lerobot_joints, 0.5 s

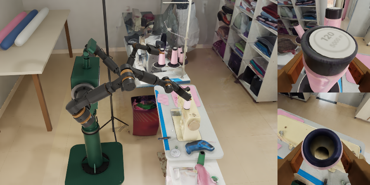R joints 36 87 107 64 0 14 -23, 716 -174 310, 66 27 -70, 38 -92 0, 40. L joints -139 -106 69 -115 13 81 20, 665 568 306, 92 17 -34, 18 -98 0, 49. Camera 240 -1540 1310, 8 82 -56, 100 -10 0
{"right_j1.pos": 36.2, "right_j2.pos": 86.6, "right_j3.pos": 106.8, "right_j4.pos": 64.3, "right_j5.pos": -0.4, "right_j6.pos": 14.3, "right_j7.pos": -22.8, "right_grip.pos": 55, "left_j1.pos": -138.8, "left_j2.pos": -105.8, "left_j3.pos": 69.4, "left_j4.pos": -115.3, "left_j5.pos": 13.0, "left_j6.pos": 81.0, "left_j7.pos": 20.3, "left_grip.pos": 68}

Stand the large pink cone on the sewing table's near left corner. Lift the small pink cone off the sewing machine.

{"right_j1.pos": 38.0, "right_j2.pos": 88.1, "right_j3.pos": 106.2, "right_j4.pos": 63.8, "right_j5.pos": 0.2, "right_j6.pos": 16.1, "right_j7.pos": -21.3, "right_grip.pos": 40, "left_j1.pos": -139.5, "left_j2.pos": -108.8, "left_j3.pos": 72.1, "left_j4.pos": -116.6, "left_j5.pos": 17.2, "left_j6.pos": 82.2, "left_j7.pos": 19.3, "left_grip.pos": 50}
